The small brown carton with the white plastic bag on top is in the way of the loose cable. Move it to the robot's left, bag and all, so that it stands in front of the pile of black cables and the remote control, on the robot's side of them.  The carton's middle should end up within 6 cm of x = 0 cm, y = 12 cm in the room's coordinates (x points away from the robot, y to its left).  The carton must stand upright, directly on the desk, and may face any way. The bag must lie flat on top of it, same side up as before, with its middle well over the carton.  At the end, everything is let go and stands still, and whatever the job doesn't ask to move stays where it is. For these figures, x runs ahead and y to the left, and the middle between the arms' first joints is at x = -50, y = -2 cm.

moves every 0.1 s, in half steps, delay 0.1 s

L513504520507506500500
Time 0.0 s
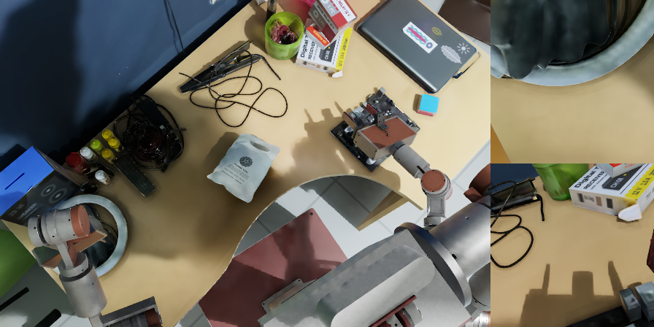C574 R585819379449534579585531542084e625802238 L399823281502600500584499554084e426800227

L523506543516510501500
L537508558523514500500
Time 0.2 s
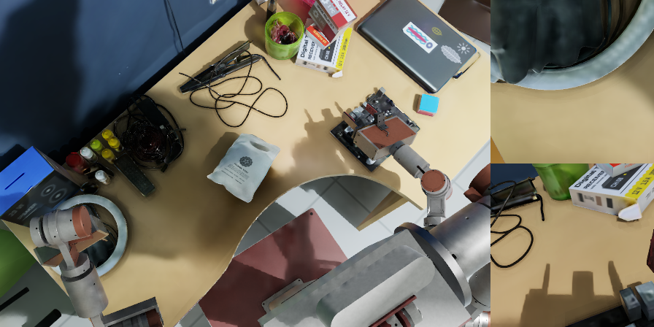C574 R585819379449534579585531542084e625802238 L401824284502600505585496552084e427801226

L547512569528518501500
L553514570531522500500
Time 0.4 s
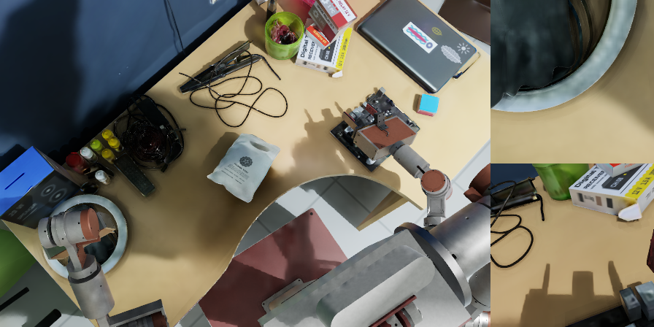C574 R585819379449534579585531542084e625802238 L407825292502599515589491545084e431803225

L558514566531522500500
L559514560531520500500
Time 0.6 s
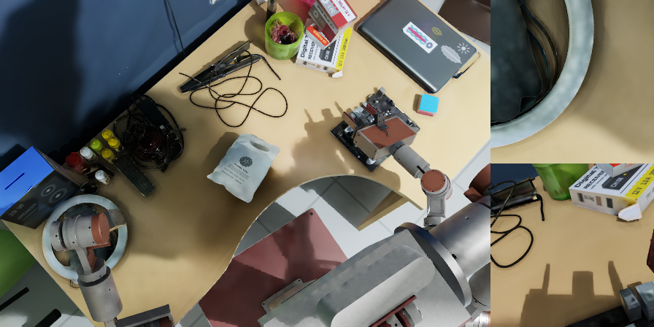C574 R585819379449534579585531542084e625802238 L413827299504596527592486535084e435806222

L559514556532522498500
L563514551532522498500
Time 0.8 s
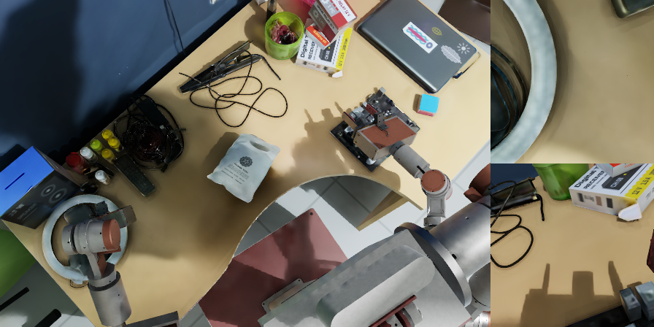C574 R585819379449534579585531542084e625802238 L419828306507592538595482525084e439809219

L563514546531520500500
L566514538531520500500
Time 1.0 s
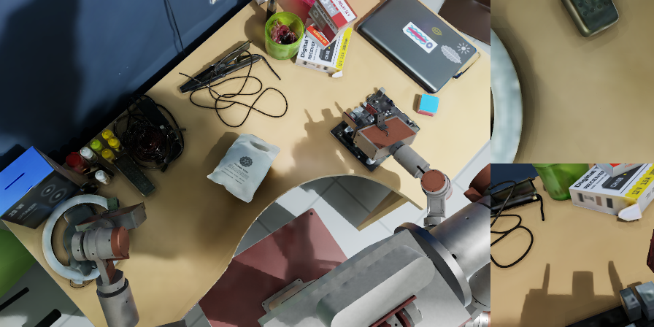C574 R585819379449534579585531542084e625802238 L426830311510587548597480515084e443812214

L566514534532522498500
L567516528532522498500
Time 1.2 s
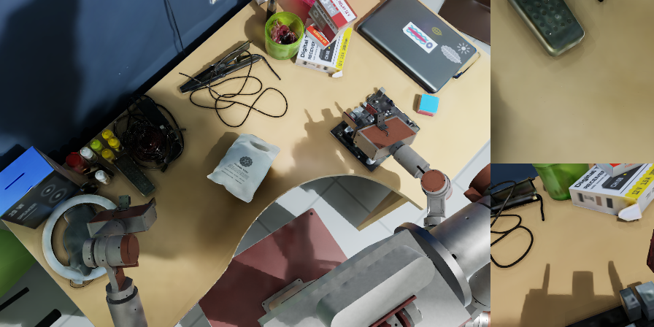C574 R585819379449534579585531542084e625802238 L434831315516580557598479504084e447815208

L569514522531520500500
L570514516531520500500
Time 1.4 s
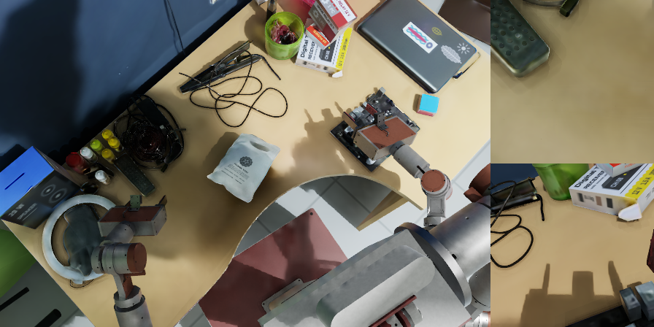C574 R585819379449534579585531542084e625802238 L441832318520573565598479493084e452817201

L572516509530520497500
L573516503530520497500
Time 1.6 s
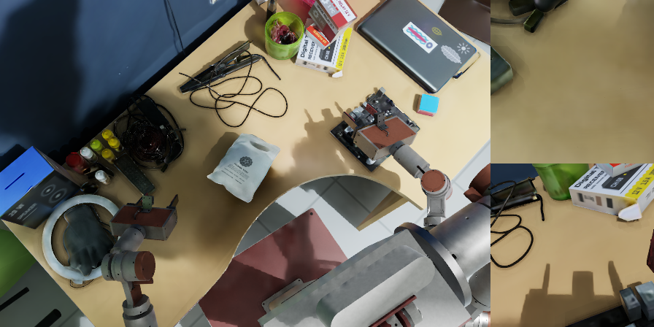C574 R585819379449534579585531542084e625802238 L450833319527564572596480482084e456818194

L575514500532522498500
L577514494532522498500
